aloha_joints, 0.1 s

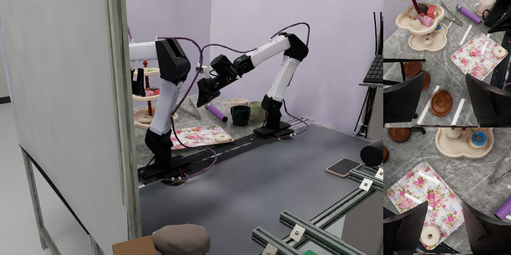R joints 64 69 43 -14 28 24, 202 -38 158, 73 41 -55, 47 -88 -3, 75. L joints 26 73 65 -77 70 84, 250 270 247, 44 -83 -34, -88 -47 0, 85. Camera -881 879 583, 73 -58 -36, -62 -78 0
[0.450, 1.272, 1.137, -1.350, 1.216, 1.466, 0.98, 1.118, 1.208, 0.747, -0.248, 0.494, 0.422, 0.86]

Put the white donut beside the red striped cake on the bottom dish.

[0.450, 1.272, 1.137, -1.350, 1.216, 1.466, 0.99, 1.391, 1.159, 0.692, -0.511, 0.656, 0.773, 0.91]
